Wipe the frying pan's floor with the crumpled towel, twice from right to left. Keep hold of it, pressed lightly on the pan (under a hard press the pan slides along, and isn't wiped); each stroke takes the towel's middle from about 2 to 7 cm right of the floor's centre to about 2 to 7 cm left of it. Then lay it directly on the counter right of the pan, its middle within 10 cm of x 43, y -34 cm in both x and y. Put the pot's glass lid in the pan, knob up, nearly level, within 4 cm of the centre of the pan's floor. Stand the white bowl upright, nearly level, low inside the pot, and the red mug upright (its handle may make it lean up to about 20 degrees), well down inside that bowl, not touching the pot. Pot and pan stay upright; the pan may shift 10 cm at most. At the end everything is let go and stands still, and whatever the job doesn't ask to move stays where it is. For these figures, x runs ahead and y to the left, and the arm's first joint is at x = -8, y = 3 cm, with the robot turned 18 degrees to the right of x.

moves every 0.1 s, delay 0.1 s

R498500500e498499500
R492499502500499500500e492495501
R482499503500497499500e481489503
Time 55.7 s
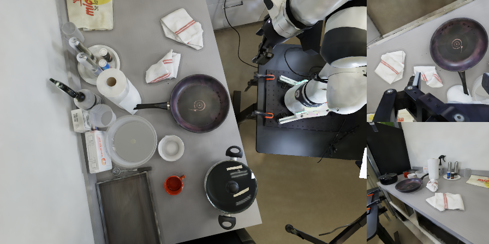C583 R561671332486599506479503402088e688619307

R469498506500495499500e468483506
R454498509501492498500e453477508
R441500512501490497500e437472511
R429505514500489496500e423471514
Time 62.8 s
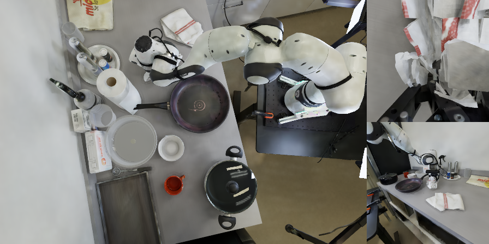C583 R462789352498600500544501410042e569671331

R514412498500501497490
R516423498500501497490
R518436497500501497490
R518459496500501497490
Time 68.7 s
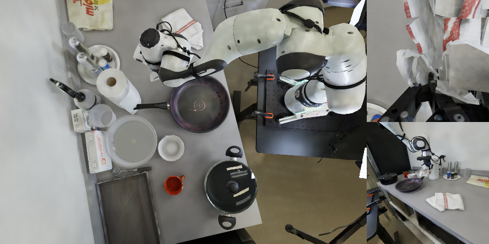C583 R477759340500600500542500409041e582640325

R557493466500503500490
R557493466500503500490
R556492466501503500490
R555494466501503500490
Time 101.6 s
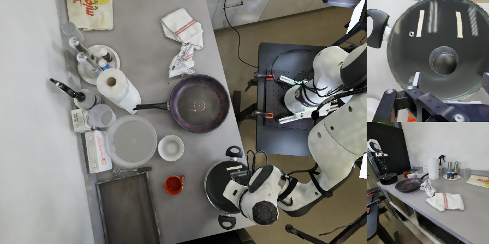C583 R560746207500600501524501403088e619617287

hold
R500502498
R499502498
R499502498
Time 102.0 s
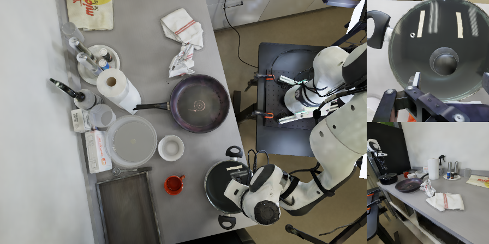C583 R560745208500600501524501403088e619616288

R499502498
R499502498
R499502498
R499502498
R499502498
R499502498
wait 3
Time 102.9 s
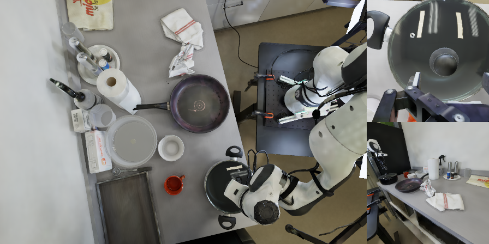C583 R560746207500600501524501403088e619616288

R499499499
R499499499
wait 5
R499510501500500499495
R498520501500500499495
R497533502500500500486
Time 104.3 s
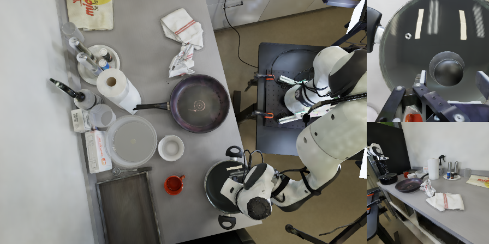C583 R559757207501600500524500403073e613620284

R497508502
R497501501
R497498501
R497498501
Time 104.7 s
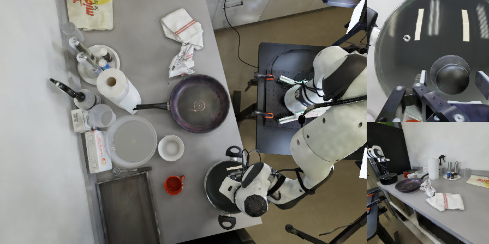C583 R559761208501600500524500403073e611622282

R498499501500501501460
R499499501501501501460
R501499501501500501460
R502499500500500501460
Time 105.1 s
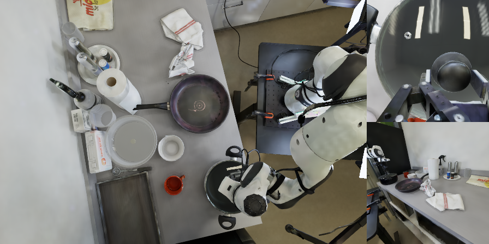C583 R558761208501600500524500403055e611622282

R502499500500500500460
R502500502500500500460
R501499502500500500460
R501499502500500500460
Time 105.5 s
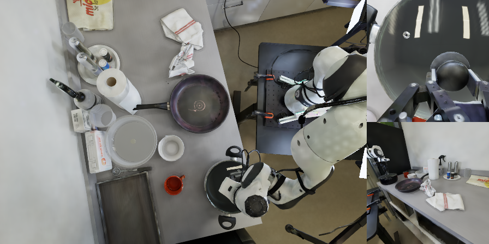C583 R558761207500600500524500403046e612622282

R501499502
R501499502
R501499502
R501499502
R501480503
R501461504
R496457517
R492456529
R491464536
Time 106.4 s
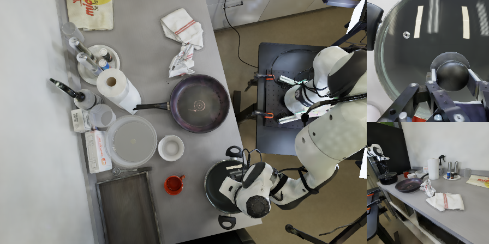C583 R557756209499600501523501403046e614620284

R490477544
R490486546
R490492546
R489494545
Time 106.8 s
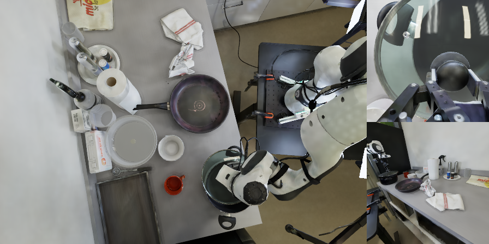C583 R553751222499600502522502403046e618616291

R487494543
R486493542497498500490
R485492541497498500490
R484492541497498500490
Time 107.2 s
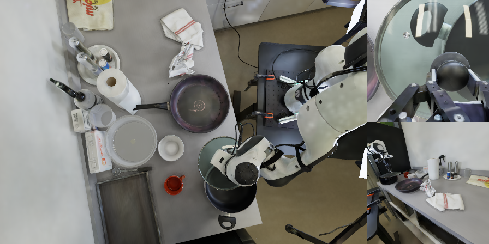C583 R549753237500600503522503403046e619614295

R484492540497498500490
R483492540497498501490
R483493540497498501490
R483493540497498501490
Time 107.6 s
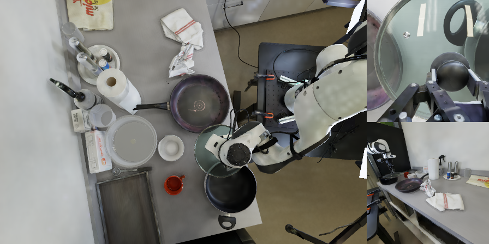C583 R545754251501600503522503403046e619613299

R483493540497498501490
R482493541497498501490
R482493540497498501490
R482493540497498501490
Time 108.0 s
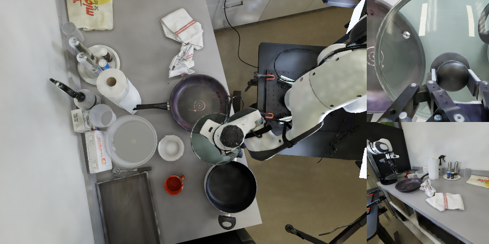C583 R541755265501600503522503403046e619613302

R481493540497498501490
R481493540497498501490
R480494540497498502490
R480494541497498502490
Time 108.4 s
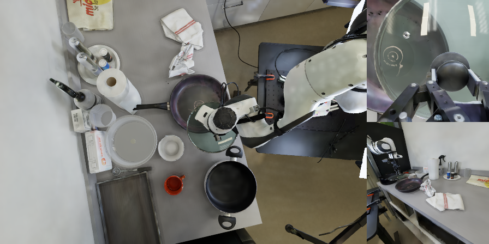C583 R536756279502600503522503403046e618613306

R480495540497498502490
R479496541497498501490
R478497541497498501490
R477498540497498501490
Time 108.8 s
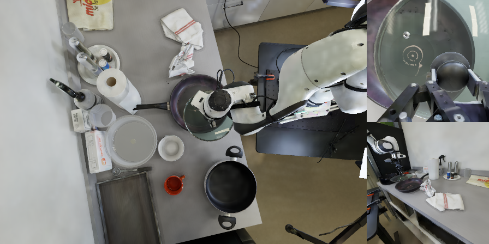C583 R533756293502600503522502403046e617613309

R475505538497498502490
R473513536498498502490
R472518534498498501490
R475529523
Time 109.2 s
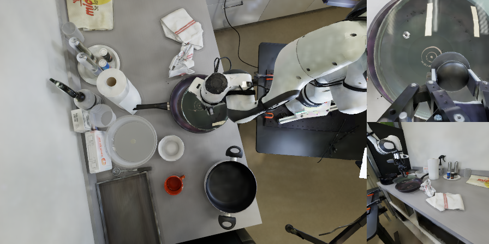C583 R530758306501600502522502402046e614614311

R477537514
R479541506498498501490
R481533501
R482529498498498501490
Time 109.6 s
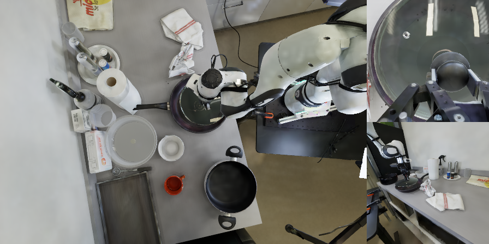C583 R528768311502600502522502402046e606618311

R482523496498498502490
R483519495498498502490
R484516494497498502490
R485513495497499501490
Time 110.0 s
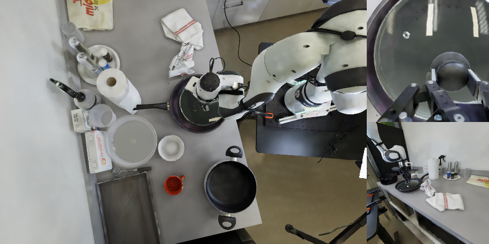C583 R528776311501600503523502403046e599622310

R485511495497499501490
R486510496497499501490
R487511496498498501490
R488511497498498501490
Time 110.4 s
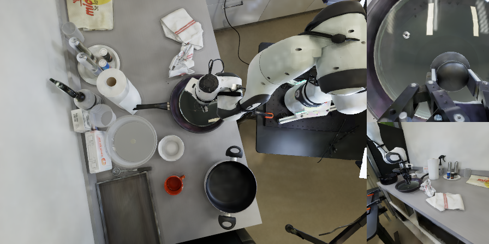C583 R527779311501600502522502403046e597624310

R489511497498498501490
R490511497498498501490
R491509497497498500490
R492507497497498500490
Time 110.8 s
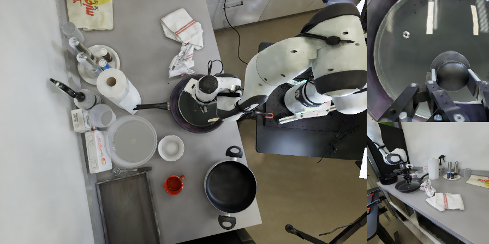C583 R526781311500600503522502403046e595626309

R493505497
R493504497
R493504497
R493504497
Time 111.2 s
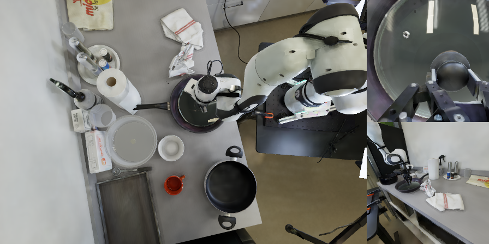C583 R526782311500600502523502403046e594626310

R493503498
R494502498
R495500498
R496498498
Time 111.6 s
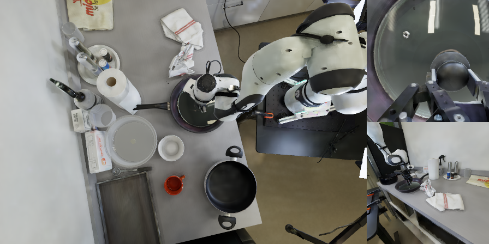C583 R525783311500600500524500403046e593627311

R498498499
hold
hold
hold
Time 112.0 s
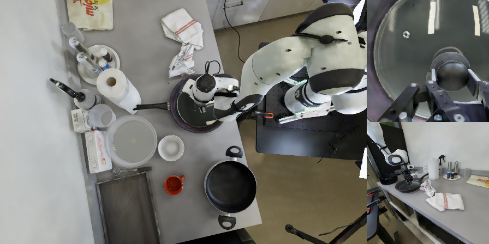C583 R524783310500600500524500403046e593628311

hold
hold
R501499500500501500525
R501499500500501500525
R501499500500501500525
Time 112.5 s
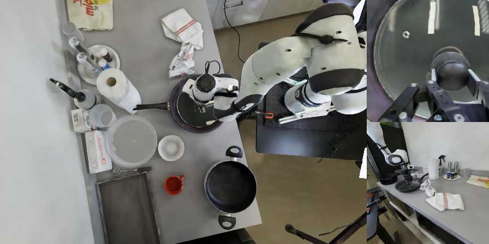C583 R524783310500600500524500403049e593628311

R502500500501500499518
R504501500501500499508
R505502500
R505502500
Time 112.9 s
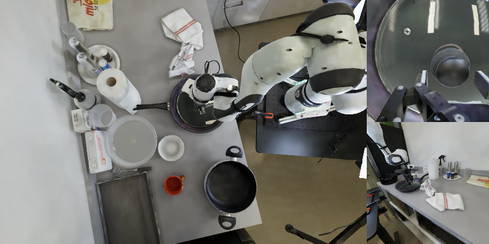C583 R523782310499600500524500403071e593627311

R505502500
R504502501
R503502501
R502501501
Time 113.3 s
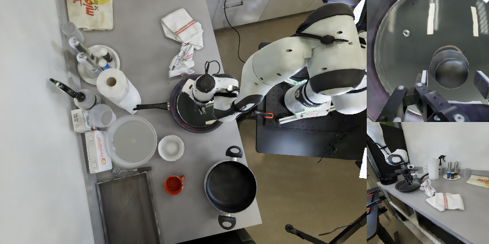C583 R524782310500600500524500403070e593627311

hold
R500482500
R499462499
R489457489499500500500
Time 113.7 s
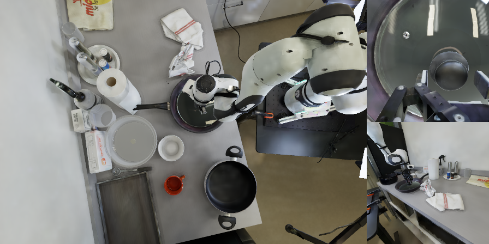C583 R524782310501600500524500403070e594627310

R481457479497500500500
R476466473496500500500
R470478467495500499491
R466488463495500499491
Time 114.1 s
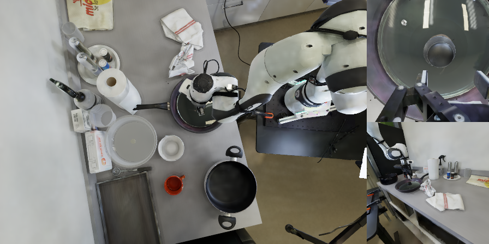C583 R520770305501600499524499403069e599622310

R464494461494501499493
R461498459494501499495
R459501459493501498495
R458502459493501498495
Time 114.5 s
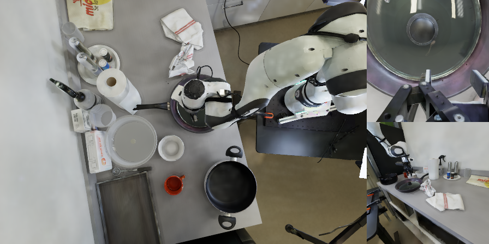C583 R512766295501600495525495403059e598623308

R456503459493501498494
R456502458493501498495
R457502458493501498500
R457503458493501498496
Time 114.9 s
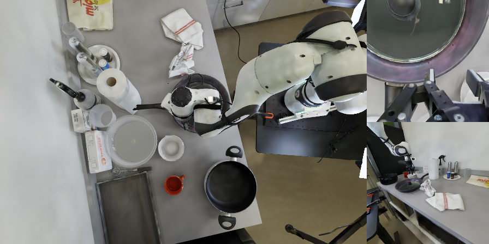C583 R503764285503600491525491404050e593628306

R459504460493501498500
R462505464493501499500
R467506468494502499500
R474506476495502499500
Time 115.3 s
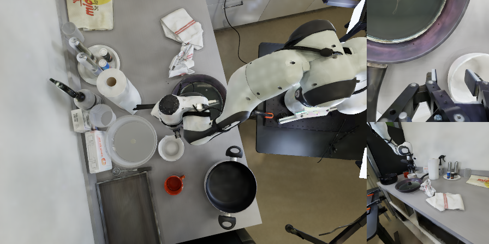C583 R494763275504599487525487404046e588633304

R478510480495501499500
R482512483495501499500
R484514485495501499500
R485514486495501499500
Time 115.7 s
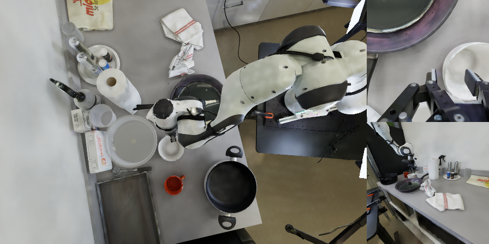C583 R490764271504599486524485404046e585637303

R486513487496501499500
R486512487496501499500
R488510488496501499500
R489510489496501499500
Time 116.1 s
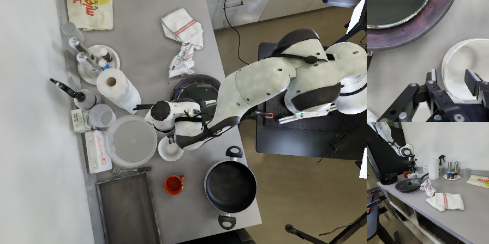C583 R488767270504599485524485404046e583639302

R491510491496502499500
R492509492496502499500
R492507492496502499500
R492506492496501500500
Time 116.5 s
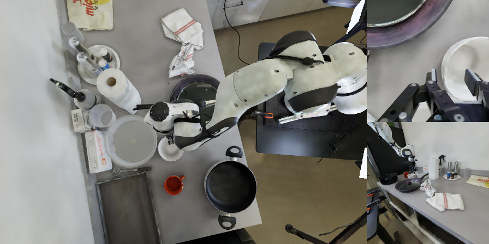C583 R487768269505599485524484404046e582641302

R492505492496501500500
R493504493496501500500
R493504493496501500500
R493504494497501500500
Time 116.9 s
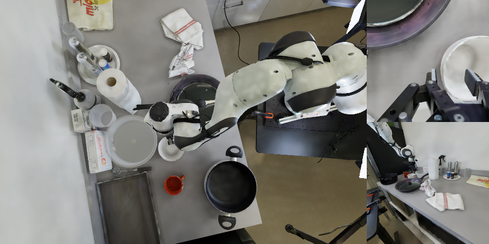C583 R487769268505599484524483404046e581641302

R495504497
R497503499
R498501501
hold
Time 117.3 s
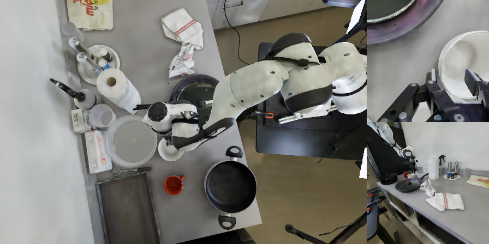C583 R485770267505598482522481404046e580643302

R500498501
R501498500
R502499500
R502499500
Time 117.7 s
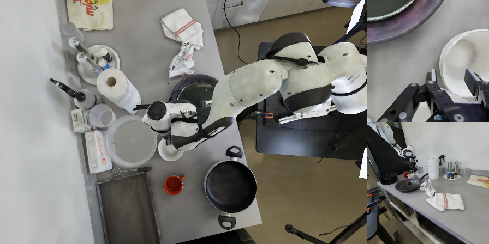C583 R485770267505598482523481405046e580644302

R502499500
R502499501
R502499501
R502499501
R502499501
R502499501
R502499501
R502499501
R502499501
R502499501
R501509500
R500518500
R498529499
R494537498
R491535498
R488528497
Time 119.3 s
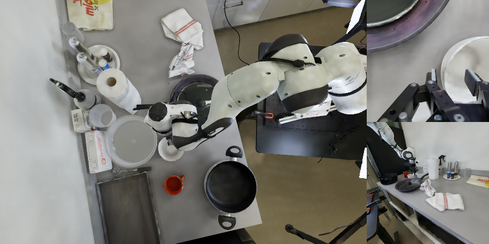C583 R487774267507598482523481405046e579645302

R486518496
R485511496
R486507496499500503500
R486506496
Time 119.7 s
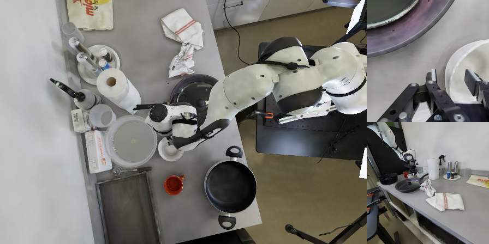C583 R487780267507598482523481405046e577648302

R487506497500500503460
R488507497500500503460
R490507497500500502460
R493506497500500501467
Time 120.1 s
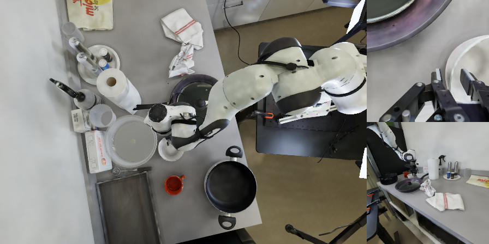C583 R485780267506598482523481405029e576649302

R496504498500500501477
R498501499500500501486
R500500500500500500495
R501501501500500500495
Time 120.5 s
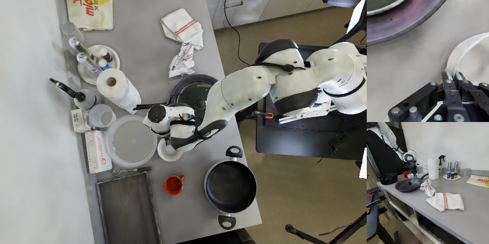C583 R484781266505598481524481405005e576650301

R501501501500500500495
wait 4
R501482501
R501463501
R501441501
R502421501
R506430502
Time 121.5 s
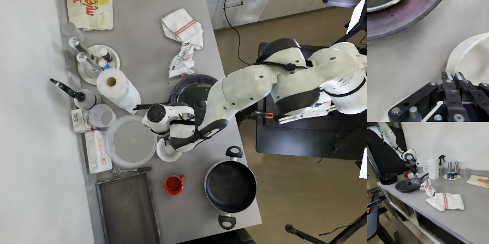C583 R482776266503598481524481405005e577649302

R515427499
R524428496501501497495
R538442489502502497495
R549453483502502497495
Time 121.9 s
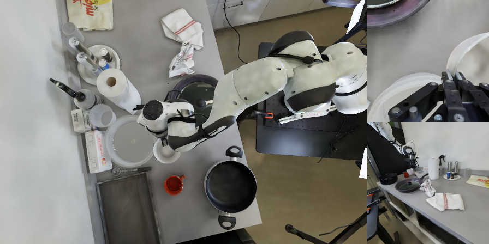C583 R481759264503598480525480405005e582640302

R555465480502502497495
R559475478502502497495
R558480479502502498495
R555483480
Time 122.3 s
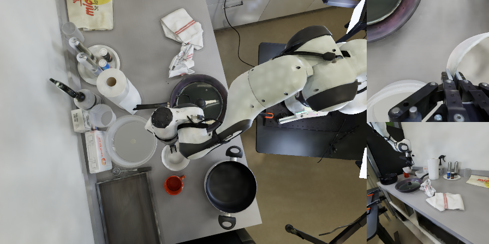C583 R493753257505598480525480405005e589632301

R554483480
R553483480501503501495
R552482480501503501495
R552481480501503501495
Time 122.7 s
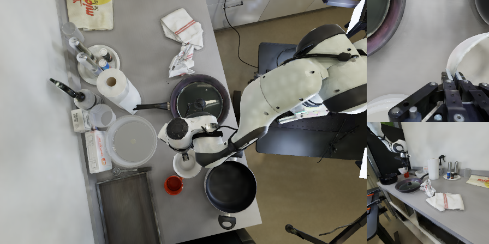C583 R505753249506598481525480405005e595627299

R553481479501503501495
R551481480500503501495
R551481479500503501495
R551481480500503501495
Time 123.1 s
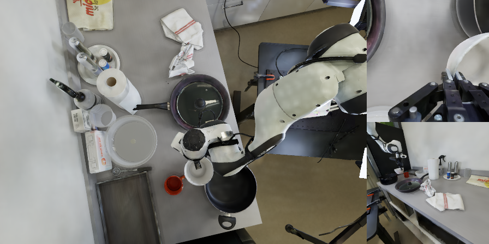C583 R516753242506598482526481405005e600624297

R550481480500503501495
R550482480500503501495
R550482479500503501495
R549482480500503501495
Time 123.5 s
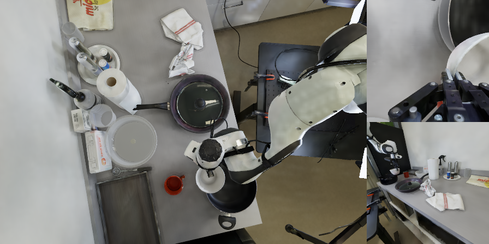C583 R530753233506598482526481405005e606620296

R549483480500504501495
R549483480500504501495
R548484480500503501495
R544494482500503501495
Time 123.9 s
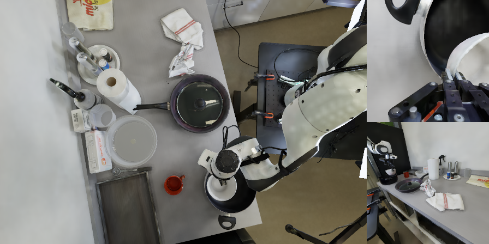C583 R543753225506598482526481405005e611618294

R541503484500503501495
R536509487500503501495
R525520493500503501495
R514529497500503501495
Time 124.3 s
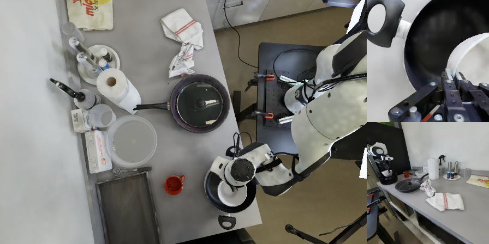C583 R553756219506598482526481405005e614617292

R505535500500503501495
R500536502500503500495
R498532502
R496525501
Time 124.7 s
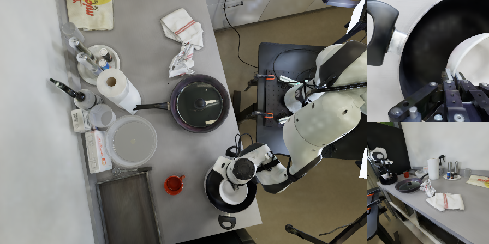C583 R557769219506598482524481405005e608622288

R494517500
R492511498
R492502498
R493500498
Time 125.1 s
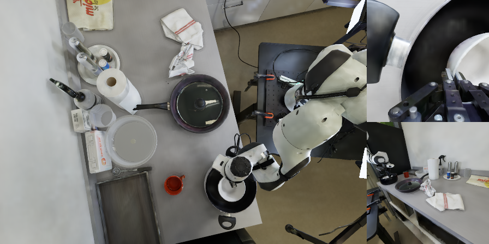C583 R557777220506598482522481404005e602626285

R494499498
R495499498
R495500499
R495500499
